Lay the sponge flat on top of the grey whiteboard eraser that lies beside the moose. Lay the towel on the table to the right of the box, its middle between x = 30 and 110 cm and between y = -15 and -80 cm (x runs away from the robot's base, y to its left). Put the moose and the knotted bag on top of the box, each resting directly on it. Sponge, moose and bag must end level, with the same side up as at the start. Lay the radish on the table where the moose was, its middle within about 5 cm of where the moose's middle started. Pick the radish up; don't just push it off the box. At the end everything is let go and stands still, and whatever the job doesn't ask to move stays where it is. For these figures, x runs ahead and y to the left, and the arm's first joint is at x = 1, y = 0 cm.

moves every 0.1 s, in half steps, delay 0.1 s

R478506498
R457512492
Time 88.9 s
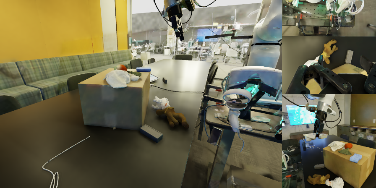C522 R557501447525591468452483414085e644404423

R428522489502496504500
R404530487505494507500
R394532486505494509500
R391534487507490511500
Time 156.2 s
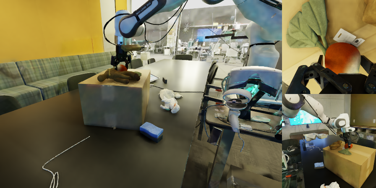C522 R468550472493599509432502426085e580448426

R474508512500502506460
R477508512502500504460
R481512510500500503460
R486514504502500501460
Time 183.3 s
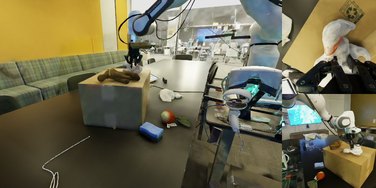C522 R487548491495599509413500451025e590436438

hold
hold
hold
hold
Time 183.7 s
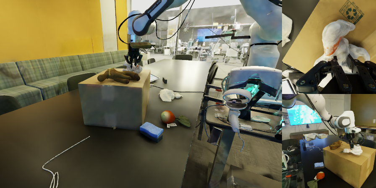C522 R487548491495599509413500451025e590436437

hold
hold
hold
hold
hold
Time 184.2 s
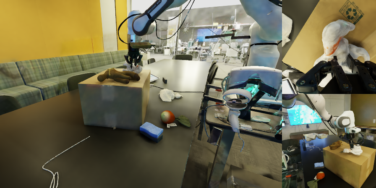C522 R487548491495599509413500451025e590436437

hold
R501482498500500500540
R501466496500500500540
R504434493500500500540
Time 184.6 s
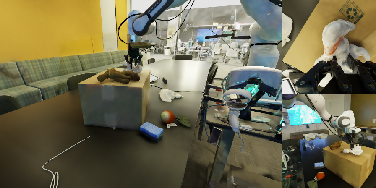C522 R487547491495599509413500451036e591435437

R506404490500500500540
R512378486500500500540
R516364484500500500530
R519370487500500500521
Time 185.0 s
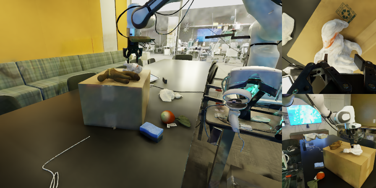C522 R486534490495600509413500450072e593432436

R520384488501502498513
R518424494
R515458497
R512486502
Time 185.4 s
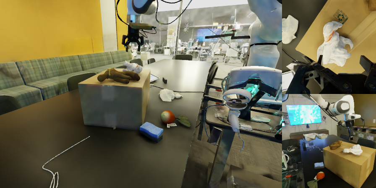C522 R487520488495600508413499451085e598427435

R510498503
R509498502
R507498504
R507498501
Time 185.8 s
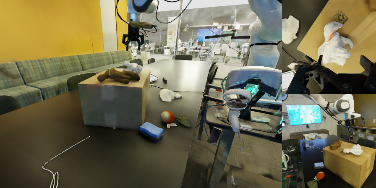C522 R488519489495600509413500451085e598426434

R506498500
R505498497
R505498497
R504498495
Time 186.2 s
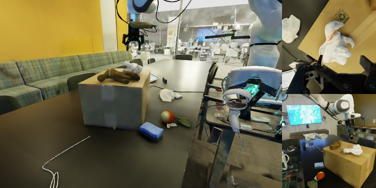C522 R488520489496599509413501451085e598426434

R504498495
R504498495
R503498497
R503498497
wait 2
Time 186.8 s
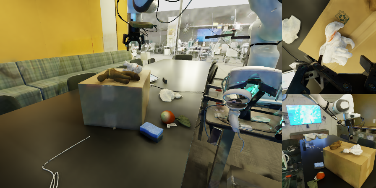C522 R489519488496600509413501451085e599426434

hold
hold
R497502503
R497500503
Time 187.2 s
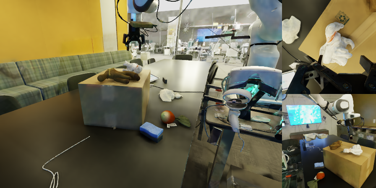C522 R489519488496600509413501451085e599426434

R497500503
R497500503
R497500503
R497500503
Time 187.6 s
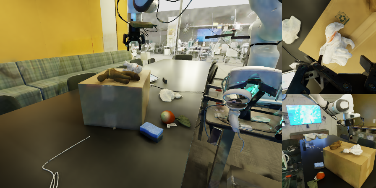C522 R489519488496600509413501451085e599426434

R497500503
R496500502
R496500502
R496500502
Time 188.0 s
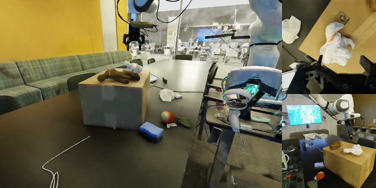C522 R489519489496600509413501451085e599426434

R496500502
hold
hold
